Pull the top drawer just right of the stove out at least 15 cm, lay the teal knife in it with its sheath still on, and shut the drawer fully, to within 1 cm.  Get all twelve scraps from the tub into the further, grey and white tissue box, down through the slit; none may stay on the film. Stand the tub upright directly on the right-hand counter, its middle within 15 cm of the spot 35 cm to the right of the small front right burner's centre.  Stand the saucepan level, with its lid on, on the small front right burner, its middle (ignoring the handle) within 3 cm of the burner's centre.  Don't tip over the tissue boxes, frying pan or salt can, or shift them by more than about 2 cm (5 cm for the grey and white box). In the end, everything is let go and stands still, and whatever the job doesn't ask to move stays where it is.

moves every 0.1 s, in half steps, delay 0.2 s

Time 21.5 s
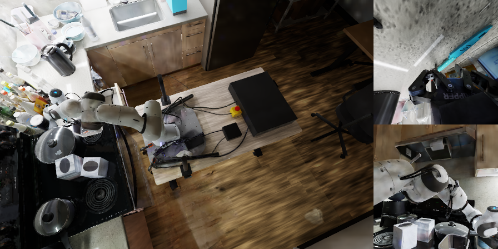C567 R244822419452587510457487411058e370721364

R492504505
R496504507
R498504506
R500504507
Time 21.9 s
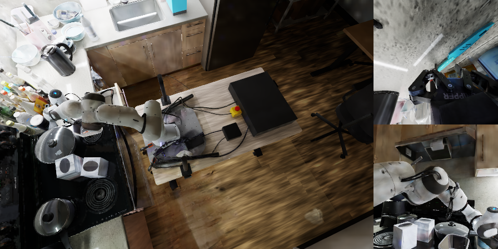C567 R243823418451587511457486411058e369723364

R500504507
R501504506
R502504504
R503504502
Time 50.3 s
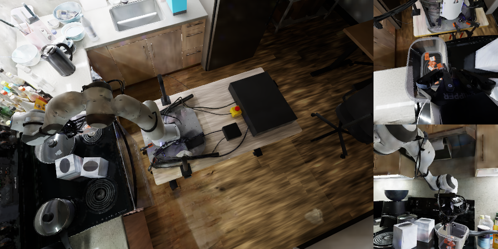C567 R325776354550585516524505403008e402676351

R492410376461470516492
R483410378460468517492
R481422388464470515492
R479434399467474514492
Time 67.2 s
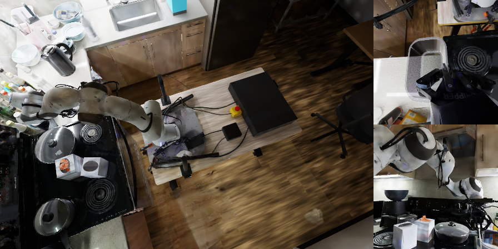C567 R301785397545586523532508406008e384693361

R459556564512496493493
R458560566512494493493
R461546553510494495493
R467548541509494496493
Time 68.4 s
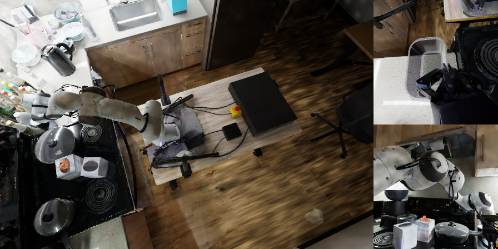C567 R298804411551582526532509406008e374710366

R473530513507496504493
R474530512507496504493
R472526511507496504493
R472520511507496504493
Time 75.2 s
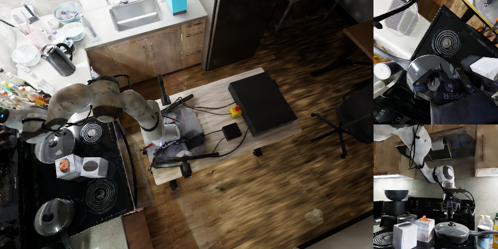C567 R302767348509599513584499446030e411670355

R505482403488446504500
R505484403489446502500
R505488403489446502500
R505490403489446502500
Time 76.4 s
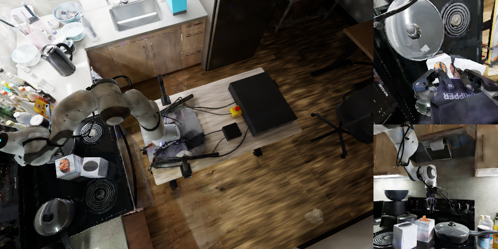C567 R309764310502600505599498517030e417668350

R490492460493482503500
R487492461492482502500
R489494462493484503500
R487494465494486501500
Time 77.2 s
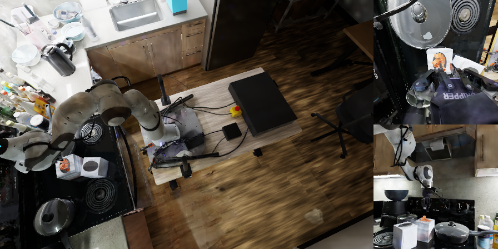C567 R311763302501600503594498534030e417668349

R479494477494496501500
R479494482494498501500
R477494483494498501500
R477494483494498501500
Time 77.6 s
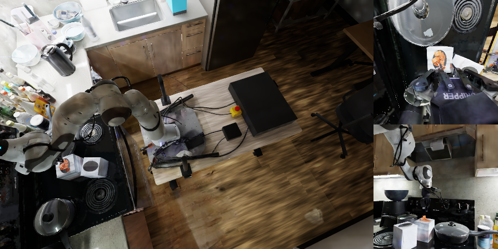C567 R312763301501600502593498538030e418668349

R477494483494498501500
R479494484
R481498488
R485502493
R490504496
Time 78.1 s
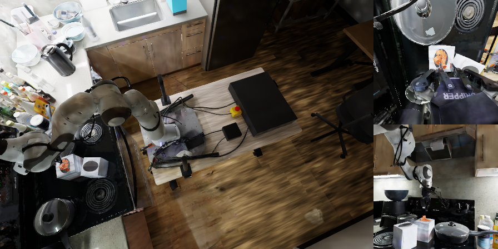C567 R311762299500600500592500539030e417668349

R496504500
hold
R503498502
R505496503
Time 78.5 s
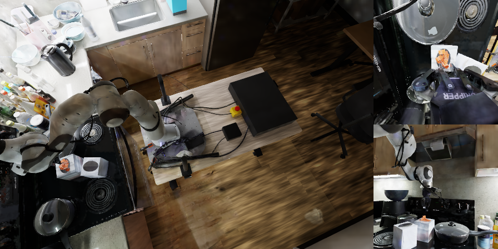C567 R309763298500600499592500539030e415669348

R505496503
R505496503
R507498504
R507498504
R505498503
R505496503
R505496503
R503496502
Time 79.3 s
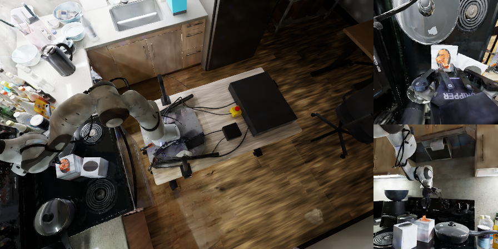C567 R309763298500600499592500539030e415670348

R503496502
hold
hold
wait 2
R502504501
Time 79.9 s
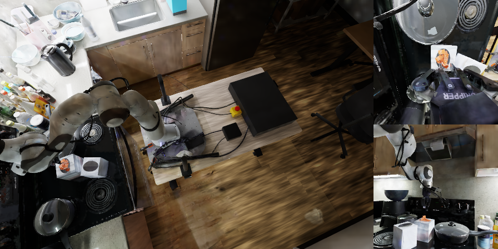C567 R309762298500600500592500539030e415669348

R503534499500502500500
R503564499500504500500
R501572498
R496582495499506502500
R491584492500506504500
R489576491500506504500
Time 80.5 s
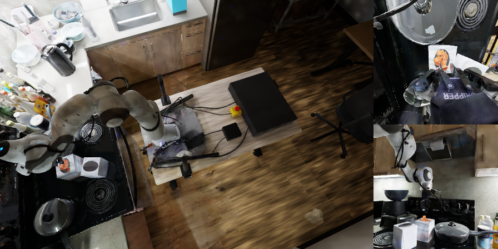C567 R311768299502600500592498539030e415670348

R488568492500506504500
R488560492500506504500
R487556494500506504500
R487554494500504504500
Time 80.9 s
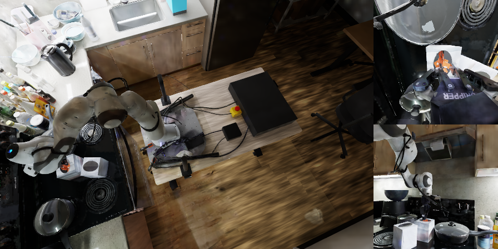C567 R311778299502600499592499538030e412671347

R487556494
R488544492
R490532494
R489520495
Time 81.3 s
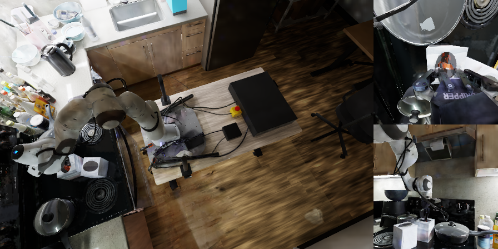C567 R311784299502600499593499538030e411672347

R489514495
R489488495
R489462495
R490434496
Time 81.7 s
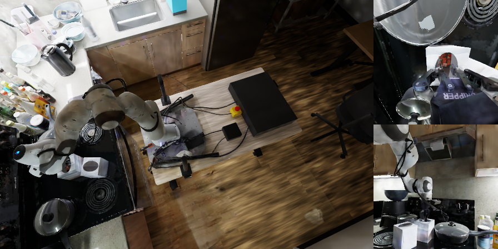C567 R311786299502600499593499538030e410673347

R492410497
R497378498
R499356497
R499390497
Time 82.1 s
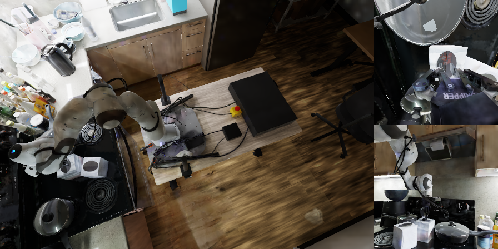C567 R310778298500600499593501537030e412671347

R500430496
R502474494
R502498494
R500504493
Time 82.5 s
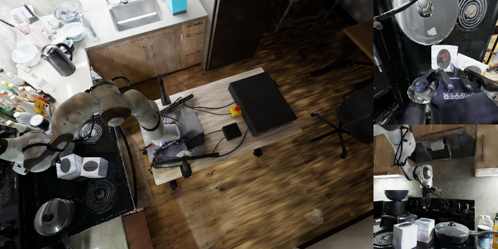C567 R310762299498600499593502537030e417669349

R498504492
R498504492
R495502492
R495500492
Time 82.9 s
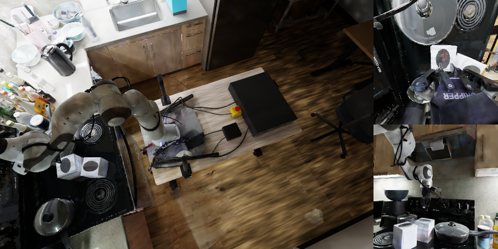C567 R310762299499600499593501537030e417669349

R494498494
R496498495
R498498499
hold
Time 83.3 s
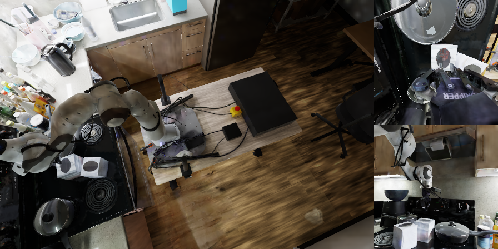C567 R310763298500600499593500536030e416669348

hold
hold
R507504474502500504532
R514506445505498508532
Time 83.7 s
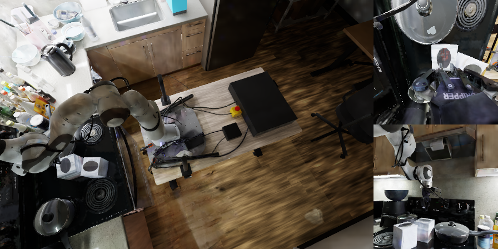C567 R310762298500600499593500536030e416669348

R520510418507498512529
R519512408509496515520
R514514407510496518511
R509516411509496520500
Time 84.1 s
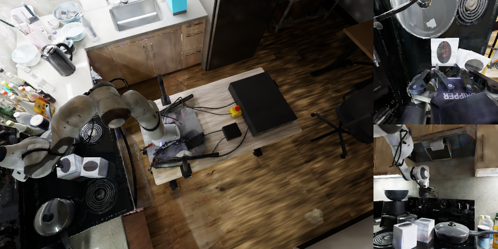C567 R313763289499600500593501536056e416669346

R506516413507496519500
R503514414507494519500
R503514414507494519500
R496510440505496515500
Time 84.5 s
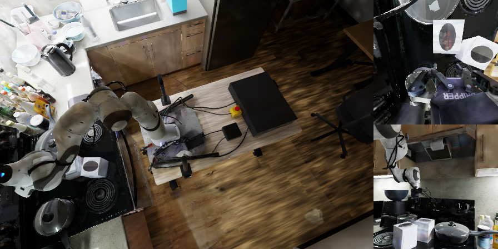C567 R317765275492600504592506538062e416670342

R498510437505496515500
R496510431505496518500
R500510419507496519500
R505512406507494519500
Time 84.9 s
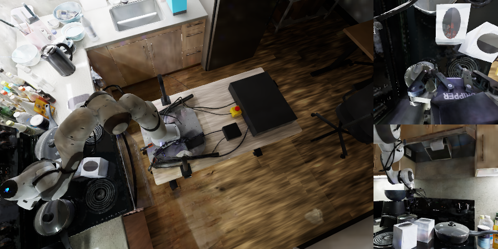C567 R320766264487599506591510540062e415672338

R507514400507494519500
R506516402507494519500
R504516405507496519500
R503518407507496519500
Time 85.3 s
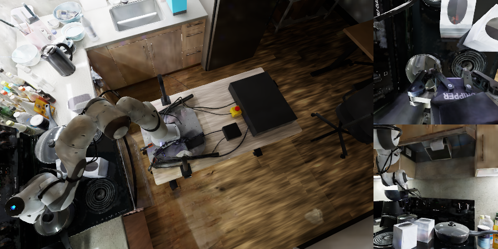C567 R323768250479597509590515542062e414675332

R504518408508496517500
R504520408510496518500
R504522408509494520500
R504524405510494521500
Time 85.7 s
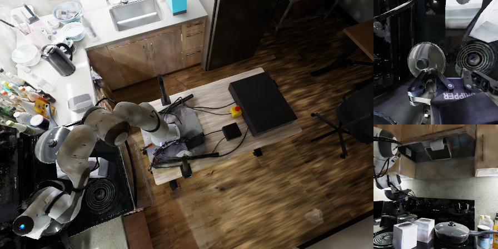C567 R327771236472595511587520544062e412680325

R503528407510494521500
R502532408511494524500
R498530413509494523500
R493524434509496520500
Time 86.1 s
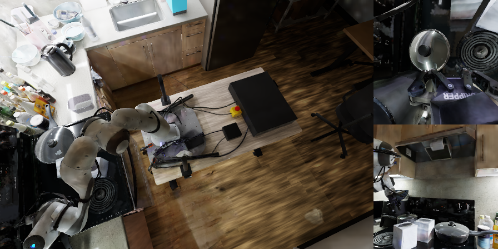C567 R330775223464592514584525547062e411686316

R489518443508496517500
R486512451506498516500
R486508455505498515500
R489508462506496513500
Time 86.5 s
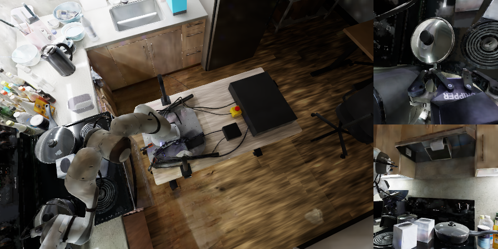C567 R333780212458589517582530550062e412694308

R488506466504496512500
R489504472504496512500
R489502476504498512500
R489502476505498510500
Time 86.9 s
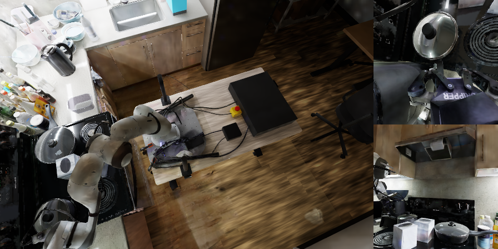C567 R333782207454587518580532551062e412699303

R491502477505498510500
R491502477504496509500
R487500482504496509500
R488498490502498508500
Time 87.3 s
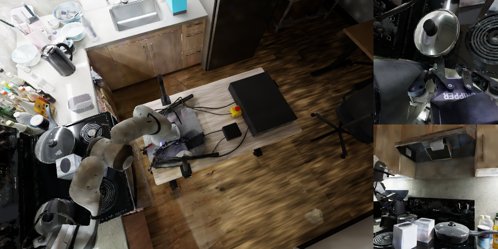C567 R334783204452586519579533551062e412702301

R486496496502498508500
R485494498503498507500
R488494497503498507500
R488494497503498507500
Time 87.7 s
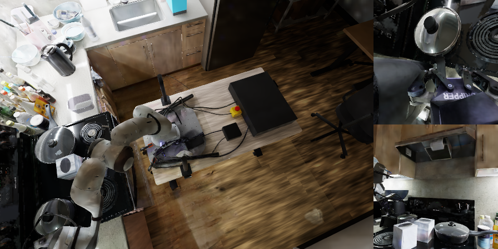C567 R334783203452585519579533552062e413703299

R492496497501498506500
R494498498
hold
hold
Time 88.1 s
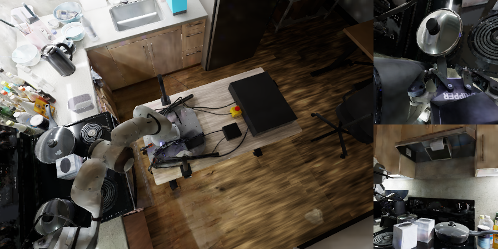C567 R332783203449584519578535552062e413704299

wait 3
R482520503500496500500
R464538508500492500500
R465538506498492499500
R463544510499492497500
R466542509499492497500
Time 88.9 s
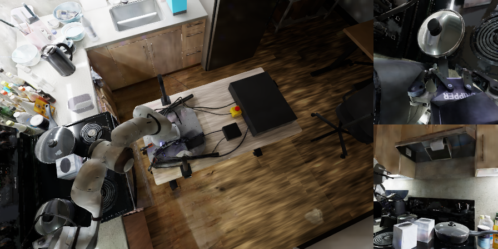C567 R330784203448583519577536553062e412705299

R477530507499492497500
R481528504499494497500
R485526505499494497500
R485526505501494498500
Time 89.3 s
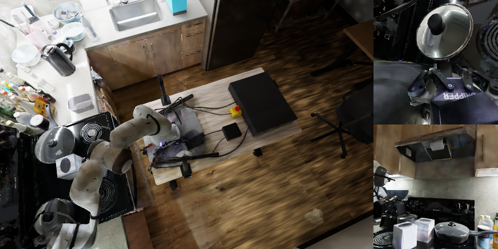C567 R325790205448583519577536553062e410708298

R486520503501494498500
R488518504499494497500
R487518501499494497500
R487516501499494497500
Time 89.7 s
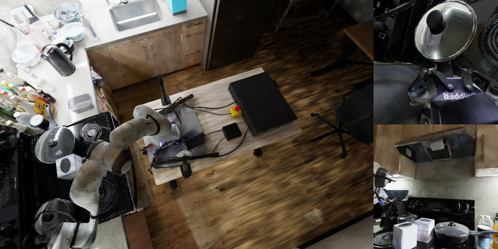C567 R323794205448583519576536554062e409709298

R486518503499494497500
R486520503499494497500
R487516501499494497500
R490510501
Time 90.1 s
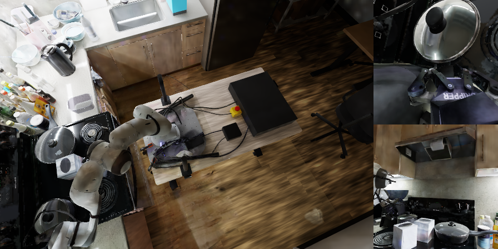C567 R322796206448583519576536554062e408710298

R494506498
R495502497
R497502498
R497502498
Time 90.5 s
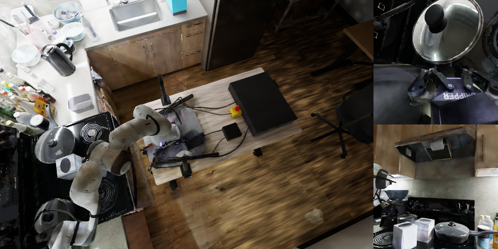C567 R321797206448583519576536554062e408711298

R497502498
hold
hold
R503502499
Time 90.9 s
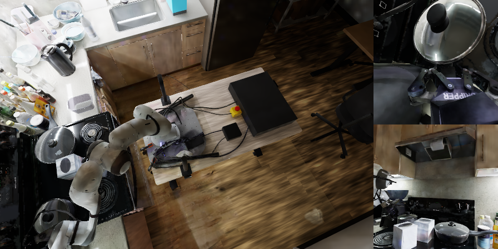C567 R320797206447583517575536555062e407711298

R504502500
R504502500
R504502500
hold
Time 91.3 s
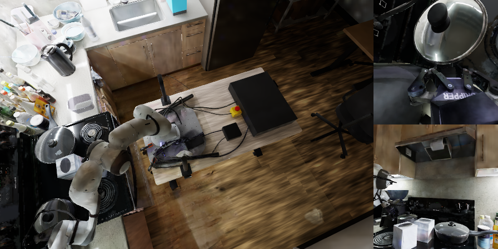C567 R320797206448583517575536556062e407711298

hold
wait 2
R501500503500502500460
R501500503500502500460
R502500501500502500460
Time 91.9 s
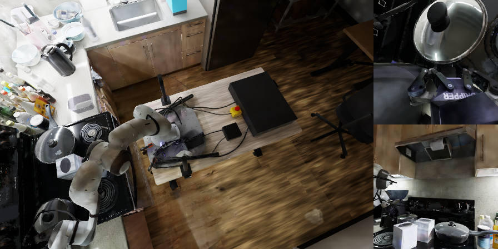C567 R320797206448584517575535556061e407711299

R502500501500502500460
R502500501500502500461
R501498503500502500461
R501500503500502500461
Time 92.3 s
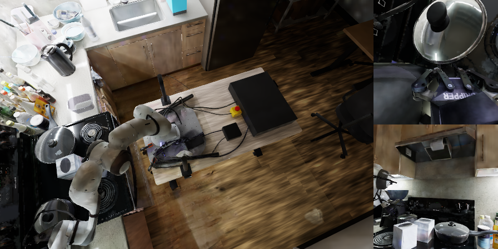C567 R321798206448584517575535556039e407711299

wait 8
R516478512508496505490
R533456523519492512490
R546434532526486519490
R553412539532480525490
R554374546527484524490
